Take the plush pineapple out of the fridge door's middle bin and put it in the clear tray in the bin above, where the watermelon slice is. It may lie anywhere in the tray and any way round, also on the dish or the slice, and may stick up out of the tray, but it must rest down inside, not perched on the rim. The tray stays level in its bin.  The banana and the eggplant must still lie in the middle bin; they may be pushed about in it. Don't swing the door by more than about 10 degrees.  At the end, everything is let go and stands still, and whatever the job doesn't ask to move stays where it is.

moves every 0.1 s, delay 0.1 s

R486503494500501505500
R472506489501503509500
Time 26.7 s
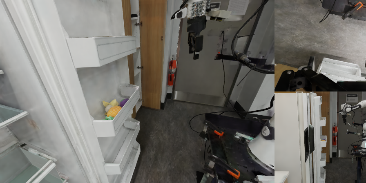C526 R570528394516598512485514402088e654450312

R459509484501504514500
R453512480501505516500
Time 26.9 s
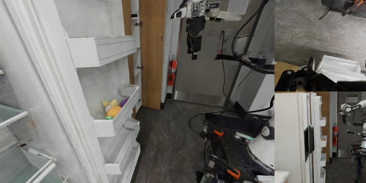C526 R567529393512599513484514402088e654450312

R451513478501506516500
R452513478500506516500
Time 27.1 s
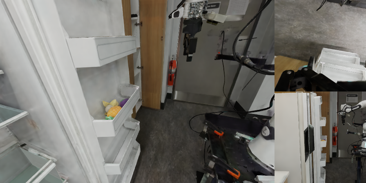C526 R560530391505599513481514403088e654450313

R452514479500506516500
R452515481499506516500
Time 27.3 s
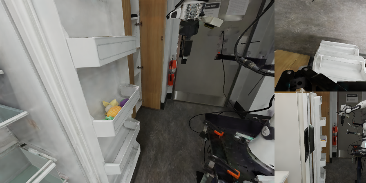C526 R553532388498599514478513403088e654450313

R452516482499506516500
R452517483499506515500
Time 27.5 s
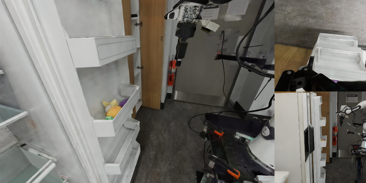C526 R546534386490599514475511404088e653450314

R452517483499506514500
R451518483499505514500
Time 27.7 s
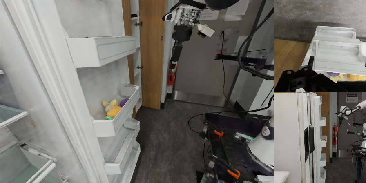C526 R539536384484598515472510404088e651450314

R451518484499505514500
R451519485498505513500
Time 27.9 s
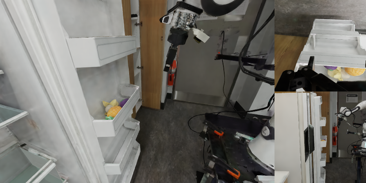C526 R532539381478596515470508405088e649449316

R452520486498505512500
R452520487498505512500
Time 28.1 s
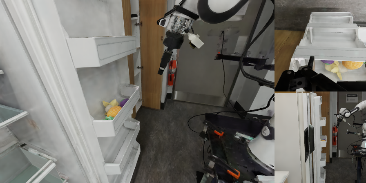C526 R525541379472595515468506406088e646448317

R451521488499505511500
R451521488499504511500
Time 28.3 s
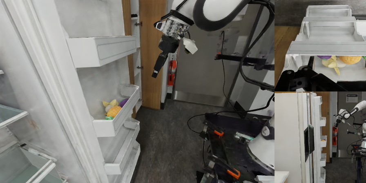C526 R519544378467593516466504406088e641447319

R451522488498504510500
R451522489498504510500
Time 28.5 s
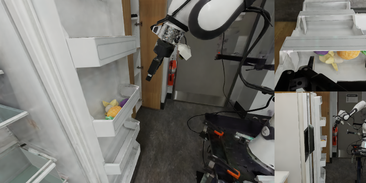C526 R512547376462591516464502407088e636447320

R450522491499504509500
R449522493499504509500
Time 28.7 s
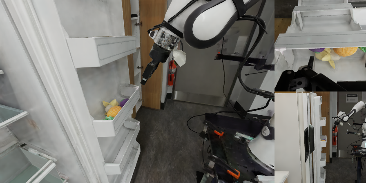C526 R506551374458589517463500407088e631447322

R448523495499503508500
R450523496499503507500
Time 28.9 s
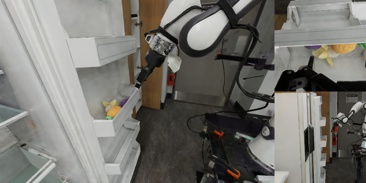C526 R500554372455588517462499407088e624447324

R460517498499502506500
R464515499499502505500
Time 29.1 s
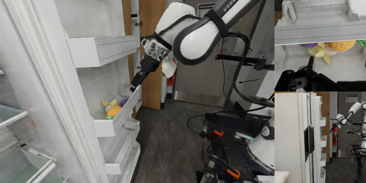C526 R494558372453586518462498408088e618448326

R469512499499502504500
R471509499499502504500
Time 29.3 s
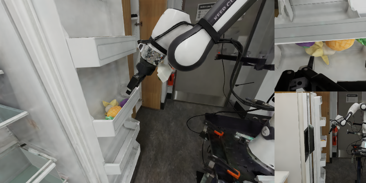C526 R490561371451586518461497408088e613449327

R474508499499502504500
R477507499499502503500
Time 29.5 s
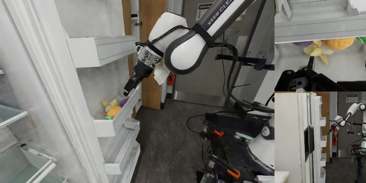C526 R487562371450585518461496408088e610450328

R480505500499502503500
R482504500500501503500
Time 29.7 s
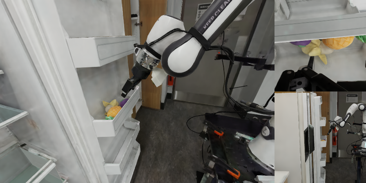C526 R485564371450585518460496408088e607451328

R483503500500501503500
R484503499
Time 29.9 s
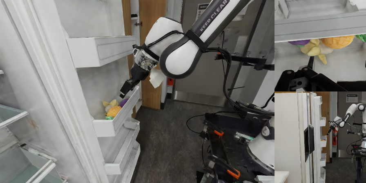C526 R483564371449584518460495408088e605451329

R485503499
R487502500
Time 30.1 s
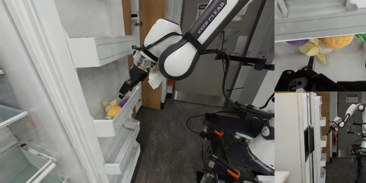C526 R482565371449584518460495408088e604452329

R490500501
R492499501
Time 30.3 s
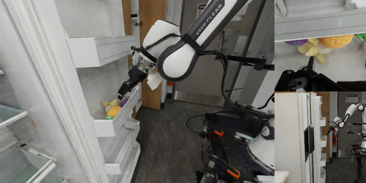C526 R481566370449584518460495408088e603452329

R493498501
R494497501
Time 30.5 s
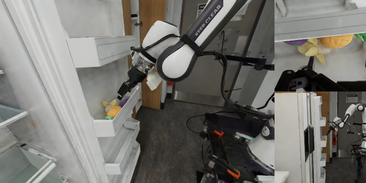C526 R480566370449584518460495409088e602452329

R494497501
R495498502
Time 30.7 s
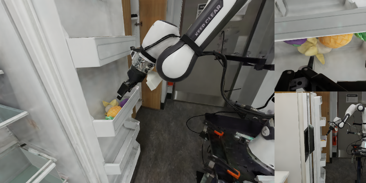C526 R480566370448584518460494409088e602453329

R497500502
R498500501
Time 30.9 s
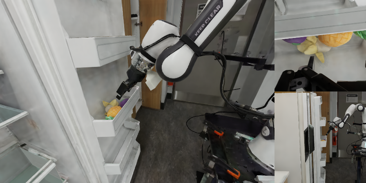C526 R479565371448583518460494409088e602453330

hold
hold
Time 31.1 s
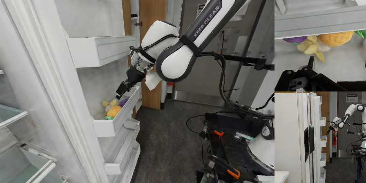C526 R479566371448583518460494409088e602453330

hold
hold
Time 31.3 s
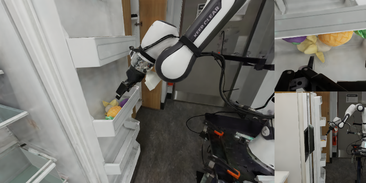C526 R479566371448583518460494409088e601453330

hold
R494513503500501502500
R487526507500501504500
R485532508500501504500
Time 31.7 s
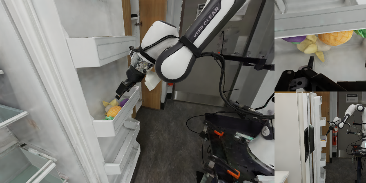C526 R478566371447583518460494409088e600453330

R481540510499502501500
R477543512498503499500
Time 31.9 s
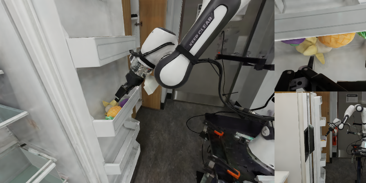C526 R476571372445582519460494409088e596455331

R478533511497503499500
R479532510496503494500
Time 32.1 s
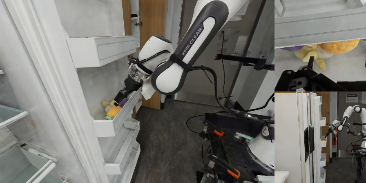C526 R474577373446582519459494409088e591458333

R481531509495502490500
R486523506495502490500
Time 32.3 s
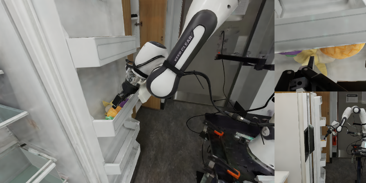C526 R471583374449584518458494409088e586462335

R488521505494502488500
R491521503493502486500
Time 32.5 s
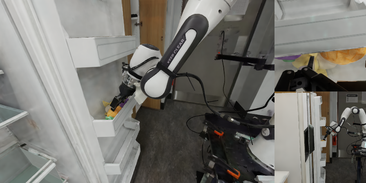C526 R469586375453586517458495410088e583464335

R494517502494502488500
R494517500495501491500
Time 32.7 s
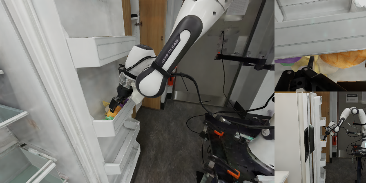C526 R468588375458589516457496410088e582465336

R496518499496501494500
R497518498496501495500
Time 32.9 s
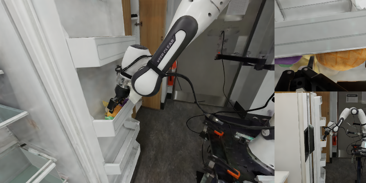C526 R467590376461591515457496410088e580467336

R498515497497501496500
R499513496497501497500
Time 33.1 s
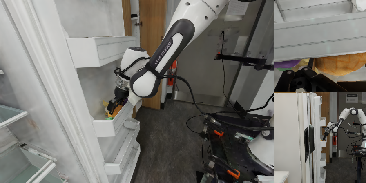C526 R466592376462591514457496410088e578468337

R500513495497501497500
R500514494497501497500
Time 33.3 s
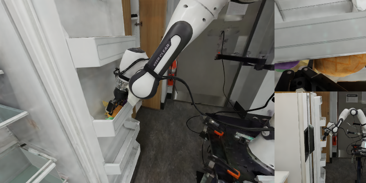C526 R466593376462591514457496410088e578469337

R500515493497501497500
R501513494497501497500
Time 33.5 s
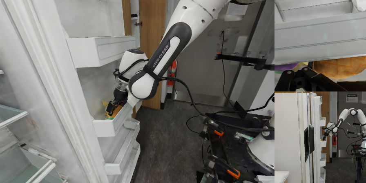C526 R465594376463592514457496410088e577470337

R502510495497501497460
R502508496497501498460
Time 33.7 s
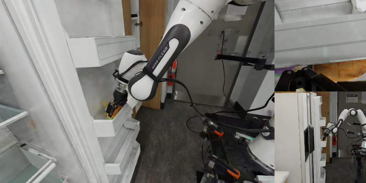C526 R465595375463592514457496410086e576470337

R503506497497502498460
R504507497497502498460
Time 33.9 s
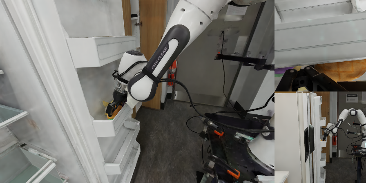C526 R465595375463592514457496410083e576470337

R504506497497502498460
R504506497497501497460
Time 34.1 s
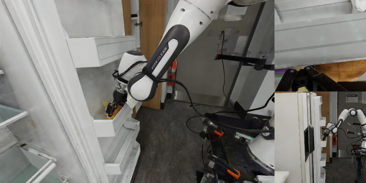C526 R465595375463592514456496410083e576470337

R504506496498500497490
R504506496
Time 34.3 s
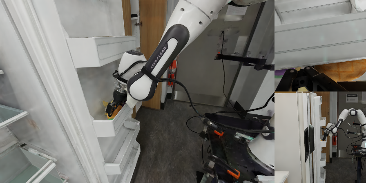C526 R465596375463592513455495411083e576470337

R504506496
R504506496
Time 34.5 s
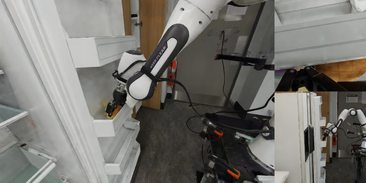C526 R465596375464592513455495411083e576471337

R504506496
R504506496
R504506496
R504506496
R504506496
R504506496
R504506496
R504506496
R499496499502499505490
R495485501504499512490
R493472503507500519490
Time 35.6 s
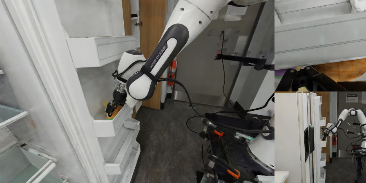C526 R464595376461591514455495411082e576471337

R493461505509500524490
R500450505509501526490
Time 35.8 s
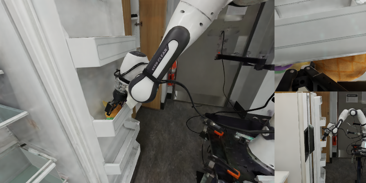C526 R462593376455588516455493411082e576471337

R507442504509502526490
R520433503506503520490
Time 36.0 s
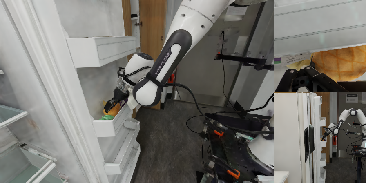C526 R460589377444580520456492411082e576470337

R530426502503504514490
R545423499498504505490
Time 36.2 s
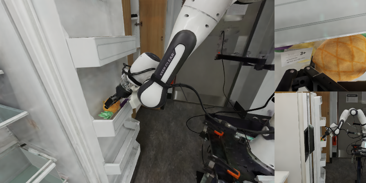C526 R461582378437574523455490411082e578468336

R540437497498503502490
R552440496496503496490
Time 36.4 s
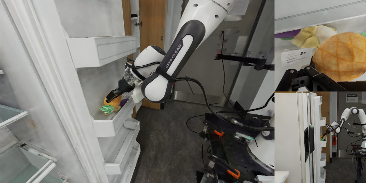C526 R464574379435572524454488412082e584463335

R559447493494502489490
R567450493492503483490
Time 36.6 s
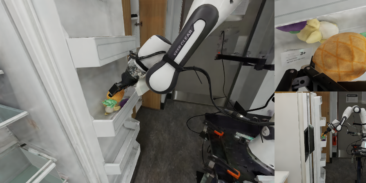C526 R469567380438575524452488413082e592458334

R569440496491502481490
R554450497495501487490
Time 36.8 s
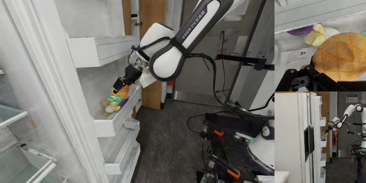C526 R477562379446582521449488415082e601454331

R553445500496500488490
R548441504497500489490
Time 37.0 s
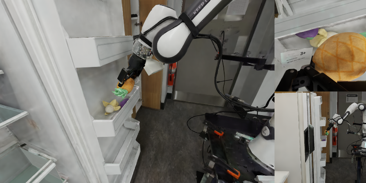C526 R484554379453586518447489416082e610450329

R546434510497499489490
R536421519499499494490
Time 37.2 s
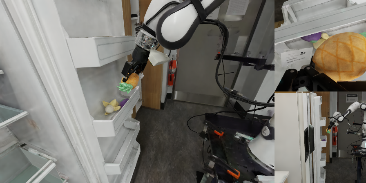C526 R490548379459590515446489416082e617448327

R527414525500498498490
R521414527500498502490
